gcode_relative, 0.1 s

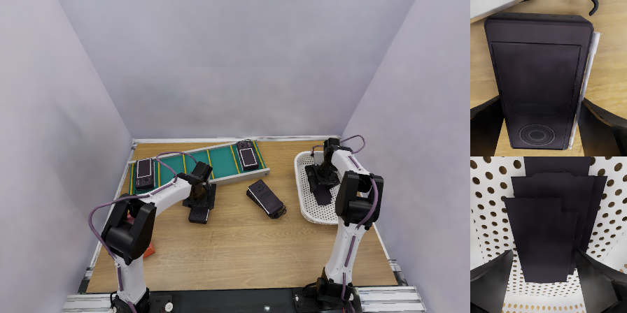R 414 -409 25, 15 2 -99, 9 -100 0, 72. L 360 121 22, 31 -4 -95, -15 -99 0, 76. Camera -66 -8 887, 62 -3 -78, -5 -100 -1

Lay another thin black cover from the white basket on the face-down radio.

T1 G91 G1 X0.0 Y0.0 Z0.0 A0.0 B0.0 C0.0 S71.9
T2 G91 G1 X0.0 Y0.0 Z0.0 A0.0 B0.0 C0.0 S60.6
